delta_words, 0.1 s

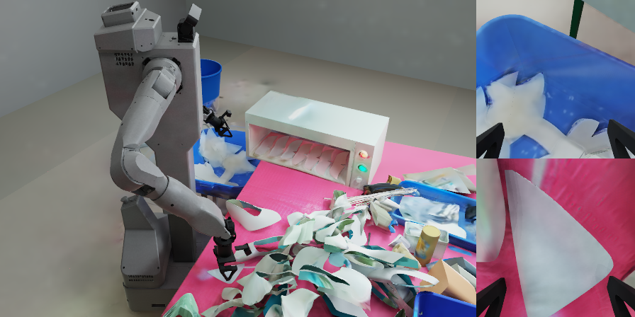R -51 1295 1113, 1 100 -10, 24 -10 -97, 89. L -54 1272 2139, 71 70 14, 19 0 -98, 90. Base. Camera 1315, 0 56 83, 100 0 0

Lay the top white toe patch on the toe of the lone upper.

R right 7 up 1 near 2 tipright 1 close 1 L right 0 tipaway 0 close 1 B500500500
